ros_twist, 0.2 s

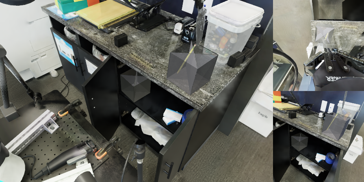R 790 -87 759, 30 -5 -95, -9 99 -8, 5. Camera 143 -474 1055, 47 52 -71, 74 -67 0

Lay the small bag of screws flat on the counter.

twist: {linear: {x: -0.014, y: 0.106, z: 0.004}, angular: {x: -0.23, y: -0.07, z: 0.14}}
gripper: {position: 0.000}
